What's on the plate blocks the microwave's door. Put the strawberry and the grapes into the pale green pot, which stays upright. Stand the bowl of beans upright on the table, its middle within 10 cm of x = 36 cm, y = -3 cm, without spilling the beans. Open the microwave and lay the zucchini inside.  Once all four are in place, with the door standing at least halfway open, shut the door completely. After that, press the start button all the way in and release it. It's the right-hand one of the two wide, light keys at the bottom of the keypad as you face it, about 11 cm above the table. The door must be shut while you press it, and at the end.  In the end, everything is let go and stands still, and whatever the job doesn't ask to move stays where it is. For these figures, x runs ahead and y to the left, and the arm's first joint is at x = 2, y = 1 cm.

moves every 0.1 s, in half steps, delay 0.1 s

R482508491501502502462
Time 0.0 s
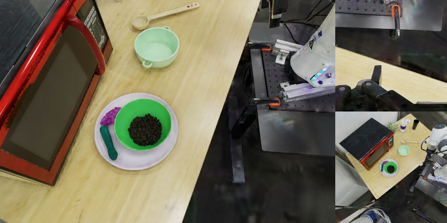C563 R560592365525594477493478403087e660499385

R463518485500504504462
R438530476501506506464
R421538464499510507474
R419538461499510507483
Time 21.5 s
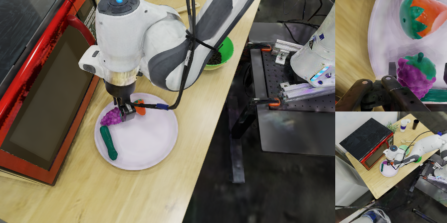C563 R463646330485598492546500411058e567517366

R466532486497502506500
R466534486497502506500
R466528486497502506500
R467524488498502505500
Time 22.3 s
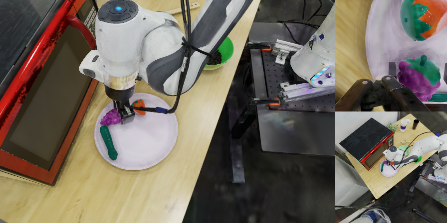C563 R462649329484598491545500411058e565520365

R475514491
R483512493
R488508495
R496502497
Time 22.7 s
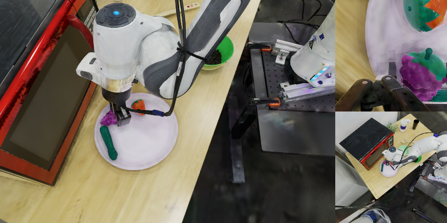C563 R459651329482598491545500411058e563522365

hold
R503494501
R504494500
R504496503
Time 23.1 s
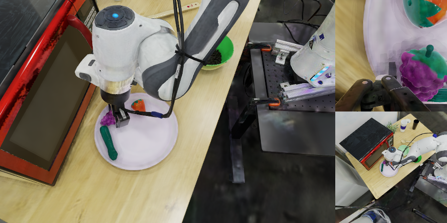C563 R458651328482598491545500411058e563523364

R505496504
R505496504
R505496504
R505496502
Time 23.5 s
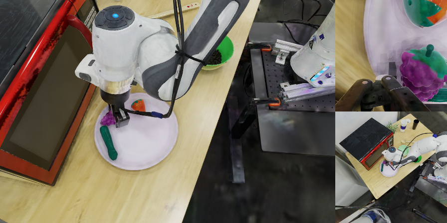C563 R458651328482598491545500411058e563523364

R505496502
R505496502
R505496502
R505498502
R507500501
R508500503
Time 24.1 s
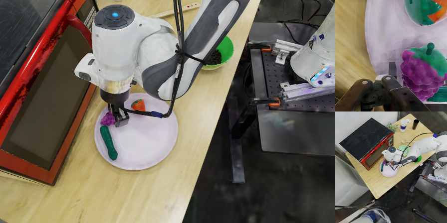C563 R458650328482598491545500411058e563522364

R507500501
R505500502
hold
hold
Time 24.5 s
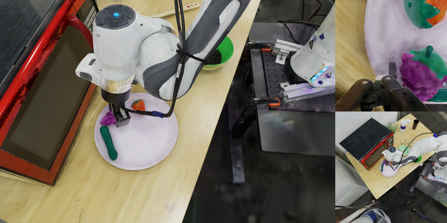C563 R459651328482598491545500411058e563522364

R500500500500500500460
R500500500500500500460
R500500500500500500460
R500502500500500500460
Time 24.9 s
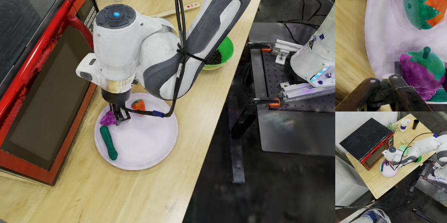C563 R459650328482598491545500411045e563522364

R500502500500500500460
R499502498500500500460
R500502500500500500460
hold
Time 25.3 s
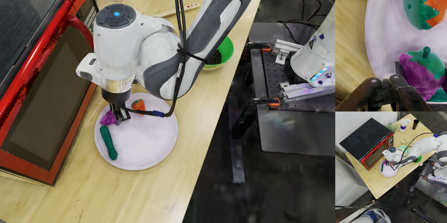C563 R459650328482598491545500411045e564522364

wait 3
R505484502
R511468503
R515444503
R518424504
R522406511
R526394516
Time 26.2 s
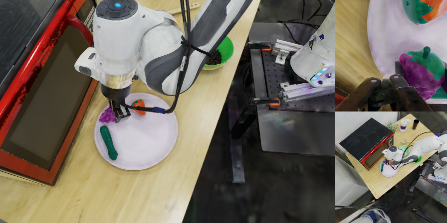C563 R460643329481598491545500411045e567517366

R535408541
R541424562
R537454558
R539476570
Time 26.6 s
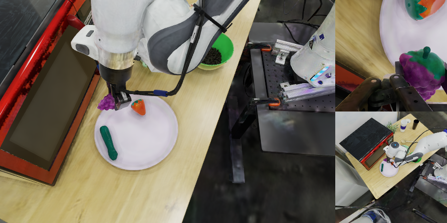C563 R462632333480598492543501410045e573511368

R540490576
R541494587
R531494568
R527490569496494502490
